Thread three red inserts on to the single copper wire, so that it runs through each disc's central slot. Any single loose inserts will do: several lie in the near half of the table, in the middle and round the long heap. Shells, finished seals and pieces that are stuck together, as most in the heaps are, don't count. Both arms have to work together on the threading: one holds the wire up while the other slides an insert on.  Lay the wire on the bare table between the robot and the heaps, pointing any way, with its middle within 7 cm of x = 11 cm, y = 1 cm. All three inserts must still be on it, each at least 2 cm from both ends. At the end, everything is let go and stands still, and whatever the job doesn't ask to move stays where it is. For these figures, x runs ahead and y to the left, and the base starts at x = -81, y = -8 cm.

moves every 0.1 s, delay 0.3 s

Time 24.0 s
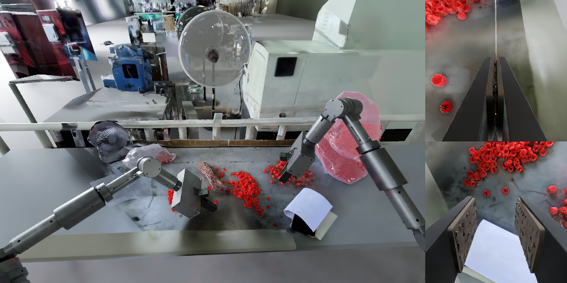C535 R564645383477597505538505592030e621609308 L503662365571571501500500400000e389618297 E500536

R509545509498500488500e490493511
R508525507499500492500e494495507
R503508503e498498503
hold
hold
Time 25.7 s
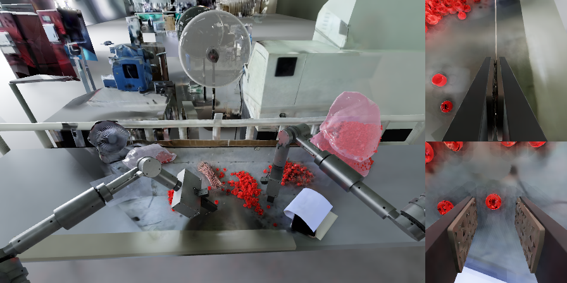C535 R562674388501600498539501592027e613605315 L503662365571571501500500400000e389618297 E500536

R499503500e495505496
R499504499
R499504499
R500504500
R500504500
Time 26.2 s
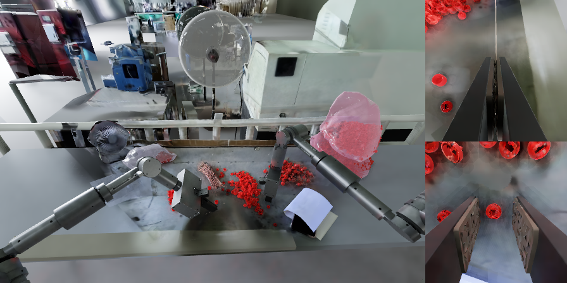C535 R561675389501600499539501592026e611606314 L503662365571571501500500400000e389618298 E500536

R500504500
R500500500
R500500500
R501502499
R501500500
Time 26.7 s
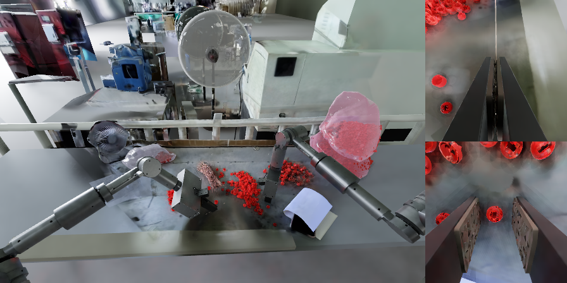C535 R560676389500600499539501592025e610606314 L503662365571571501500500400000e389618297 E500536

R500499500
R500499499
hold
R501500499500500500482
R501499500500500500482
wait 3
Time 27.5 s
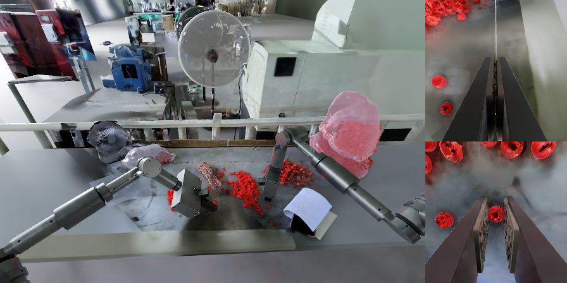C535 R560676389500600499539501592011e611606314 L503662365571571501500500400000e389618297 E500536

R500500500500500500505
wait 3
R500491500
R500483500
R493477495501497507500
R487474490503494513500
R484478486503493515500
R481483483503492516500
R480484482503492516500
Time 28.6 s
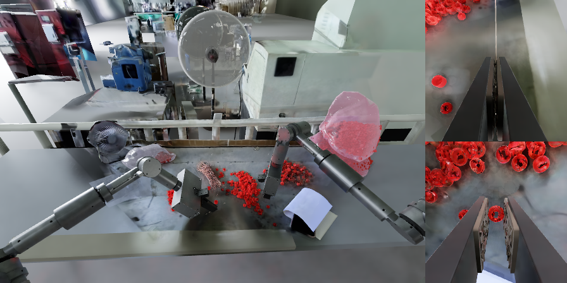C535 R556667386490599501534503594011e614608312 L503662365571571501501500400000e389618297 E500536

R480483483503493516500
R479483483503493516500
R479483482503492516500
R480483482503492516500
R481482483503493516500
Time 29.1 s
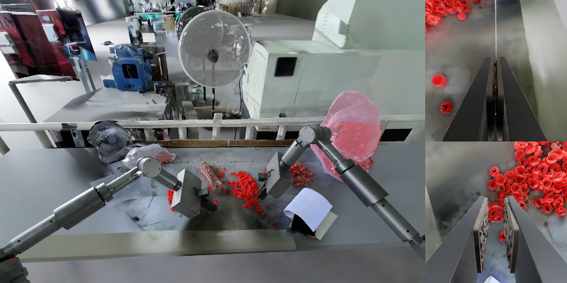C535 R546657377461592502518505598011e621614301 L503662365571571501500500400000e389618297 E500536

R479482483503493517500
R479482482503493516500
R482485484502495511500
R484488487501497506500
R485495493500499503500
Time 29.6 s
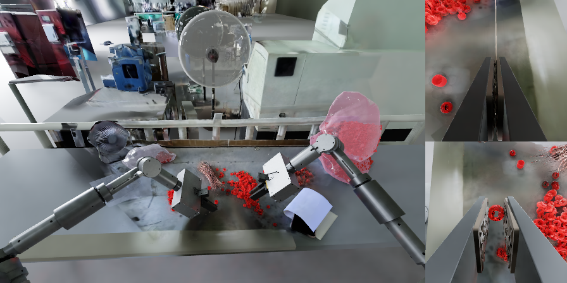C535 R535647368434575500502502600011e623620292 L503662365571571501500500400000e389618298 E500536

R485502497
R491502498
R493502499
R491504500
R492504500
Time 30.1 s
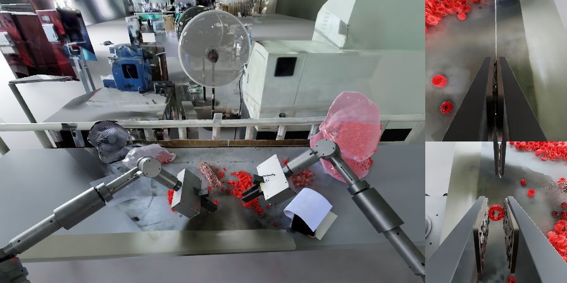C535 R528645364430571499499501600011e620622289 L503662365571571501500500400000e389618297 E500536

R495503500
R495502500
R495502500
R495502500
R495502500
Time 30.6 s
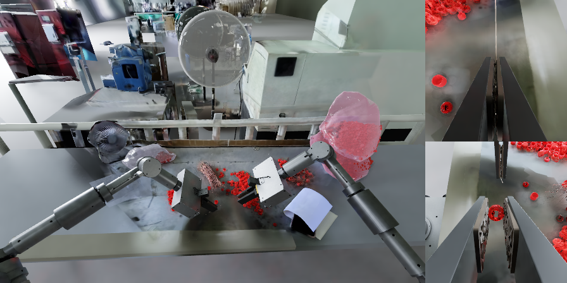C535 R525647364430571499500501600011e618623289 L503662365571571501500500400000e389618297 E500536

R494502500
R497501501
hold
hold
hold
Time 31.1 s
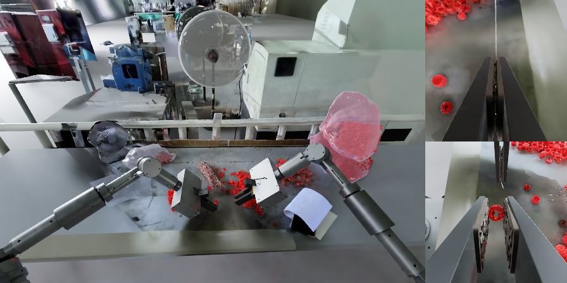C535 R522648364430571499500501600011e617623289 L503662365571571501500500400000e389618297 E500536

hold
R497500501
R494500502
R494500503
R494500503
R496499502
R496499501
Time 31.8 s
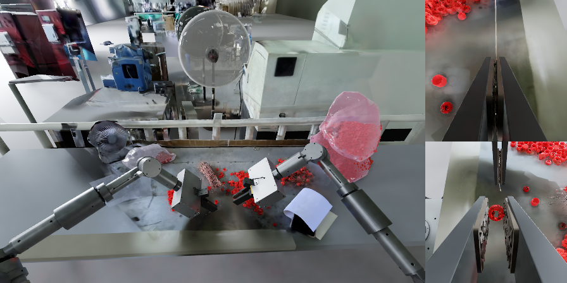C535 R521648365430571499500501600011e616623290 L503662365571571501500500400000e389618297 E500536

R495500502
R497501501
R498501500
R497502500
R498502500
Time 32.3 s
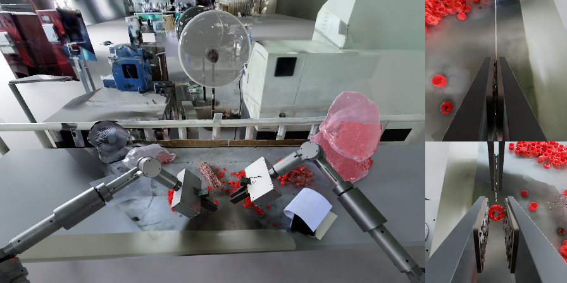C535 R518648365430571499500501600011e614622291 L503662365571571501500500400000e389618297 E500536

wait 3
R499500500
R497501500
R497501500
R497501500
R497501500
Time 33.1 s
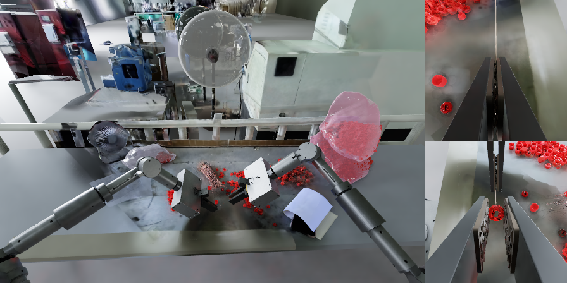C535 R517649365430571499500501600011e614622291 L503662365571571501500500400000e389618297 E500536

R497501500
R497501500
R497501500
R497501500
R497502500
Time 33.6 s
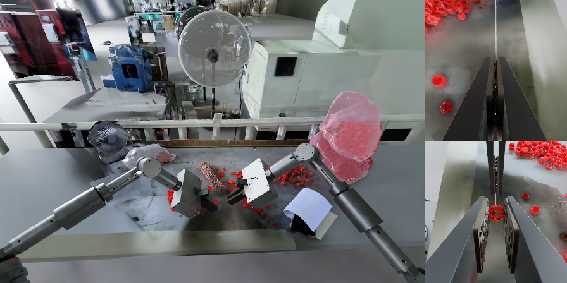C535 R516650365430571499500501600011e613622291 L503662365571571501500500400000e389618297 E500536

R497503500
R497503500
R497502500
R497502500
R497503500
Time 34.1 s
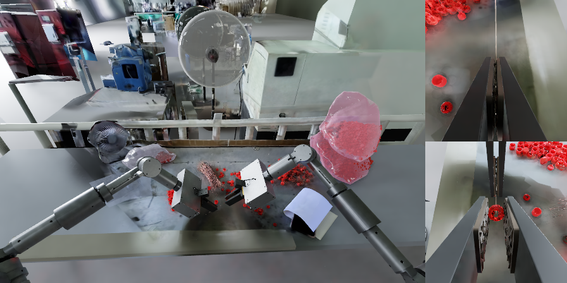C535 R514651365430571499500501600011e612623291 L503662365571571501500500400000e389618297 E500536

R497503500
R497502500
R497502500
R497503500
R497503500
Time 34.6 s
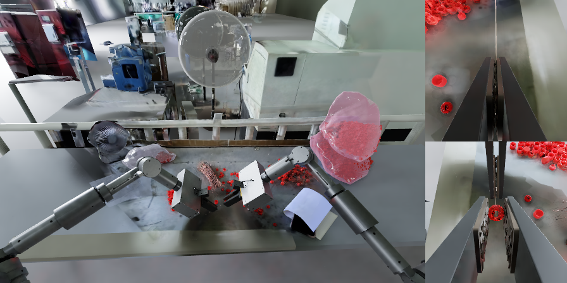C535 R513652365430571499500501600011e611623291 L503662365571571501500500400000e389618297 E500536

R497502500
R497502500
R497503500
R497503500
hold
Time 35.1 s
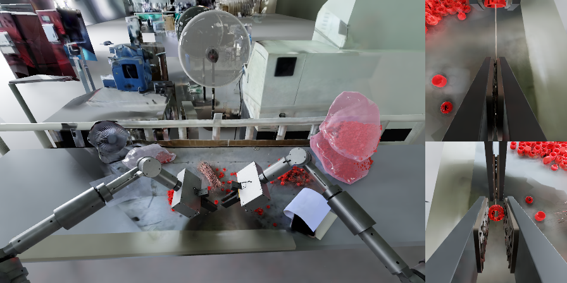C535 R511654365430571499500501600011e610623291 L503662365571571501500500400000e389618297 E500536

hold
hold
hold
R500500500500500500514
R500500500500500500510
hold
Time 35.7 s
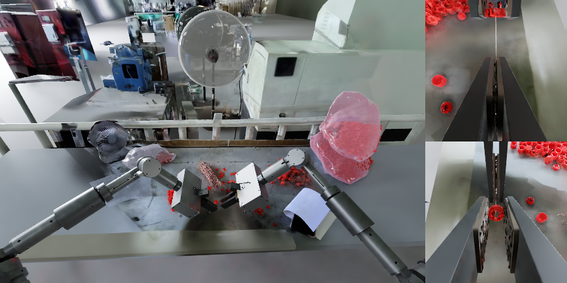C535 R510655365430571499500501600011e609623291 L503662365571571501500500400000e389618297 E500536

hold
hold
hold
R506494500
R511488500
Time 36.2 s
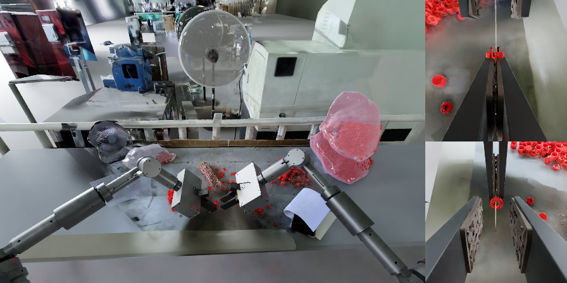C535 R510655365430571499500501600021e610623291 L503662365571571501500500400000e389618297 E500536

R519483499499501498508
R525478499499502497508
R522482499498507493500
R518488499496511489500
R515490499497508490500
R512491499498506493500
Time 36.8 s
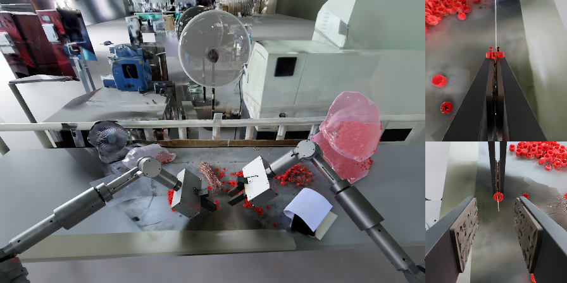C535 R519646365434575501506504600029e613622292 L503662365571571501500500400000e389618298 E500536

R507495499499504496500
R502499500
hold
hold
hold
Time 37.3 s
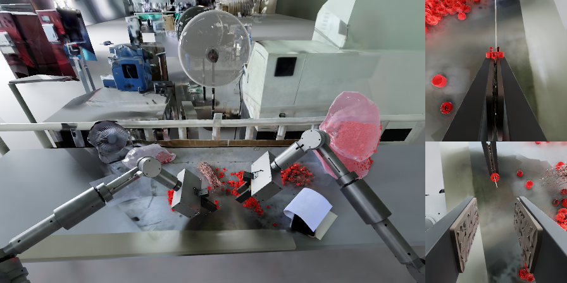C535 R524643364443582504517507598029e615620295 L503662365571571501500500400000e389618298 E500536

R504505499498501498500e501500500
R515520497494506492500e502499500
R529536494491513484500e505500499
R542545492490518479500e507499499
R552547491490521476500e507499499
R556543492491522475500e506499500
R553533492494520477500e506499500
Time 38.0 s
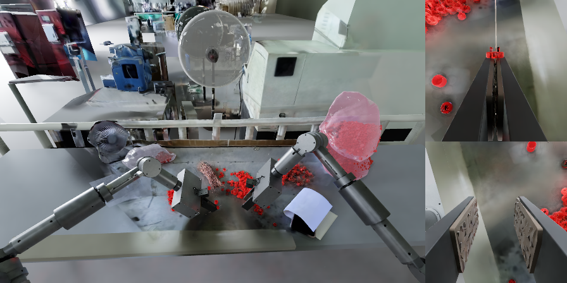C535 R535656362462593502536512592029e617620295 L503662365571571501500500400000e389618298 E500536

R543522494497517482500e506499500
R526512497499510489500e504499500
R510505499500503496500e501500500
hold
hold
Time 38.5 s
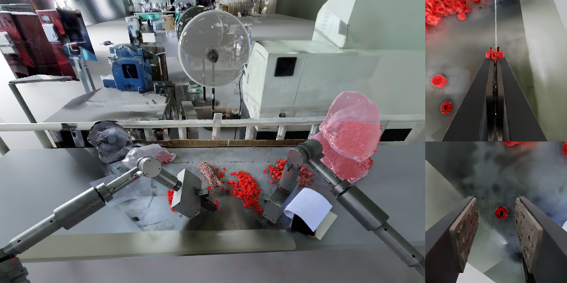C535 R560672358499600499568501574029e620619295 L503662365571571501500500400000e389618298 E500536

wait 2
R500501499500498500500
R500503499500495500500
R501504500500493499500
R500504499500492500500
R500504499500494500500
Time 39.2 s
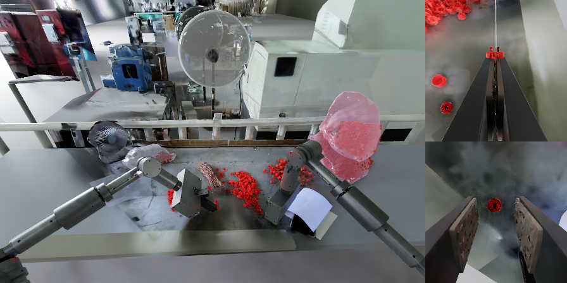C535 R560672358500600499566501575029e620619295 L503662365571571501500500400000e389618297 E500536

R500504500500495500500
R499504500500497500500
R500504500
R500504500
R499504499
